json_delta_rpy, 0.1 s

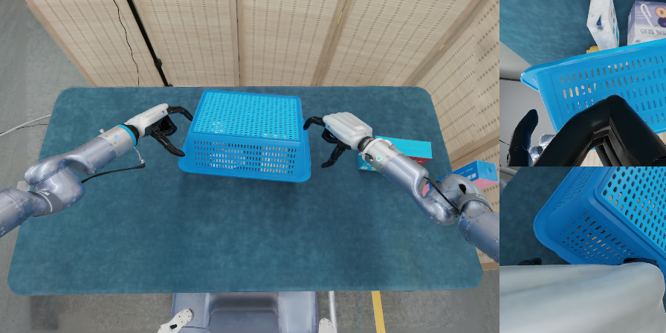R 534 -183 214, -16 60 -79, 92 38 11, 100, tips -12 71 137, -19 158 139, -24 80 87, -36 83 68, -53 81 63. L 550 154 227, -14 -83 -54, 99 -8 -14, 100, tips 5 65 139, 17 156 141, 23 76 89, 35 81 71, 51 82 61. Camera 220 -12 840, 38 0 -93, 2 -100 1

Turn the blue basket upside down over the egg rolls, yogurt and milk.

{"right": {"rotation": {"roll": -0.2, "pitch": -0.1, "yaw": 0.1}, "grip": 0.99}, "left": {"position": {"x": -0.1, "y": -0.3, "z": 0.0}, "rotation": {"roll": -0.1, "pitch": -0.2, "yaw": 0.0}, "grip": 1.00}}
